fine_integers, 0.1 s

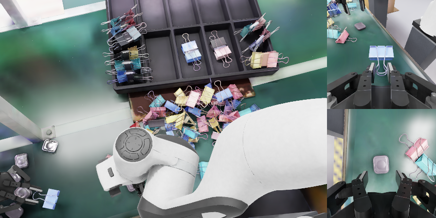R 303 134 78, -2 9 -100, 99 14 -1, 52. L 334 421 88, -37 -70 -61, -89 45 3, 22. Camera 158 89 936, 36 -10 -93, -27 -96 0
30340,13415,7842,-20056,-23181,-873,5155,33394,42123,8800,12151,-19422,5617,2193

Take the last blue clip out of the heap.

30311,13533,7871,-19653,-23543,-925,5144,34176,42203,5999,12201,-19614,5838,7
